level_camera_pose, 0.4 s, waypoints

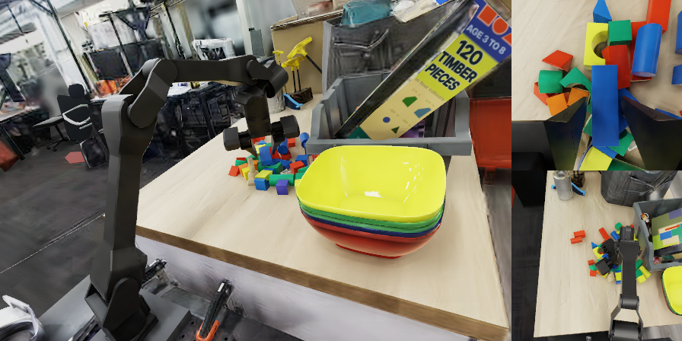R -41 302 675, -4 93 38, 100 2 6, 40. Camera 353, -10 46 88, 98 21 0
R490575419496593538600502506040

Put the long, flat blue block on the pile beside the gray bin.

R490573418496593537600502507041
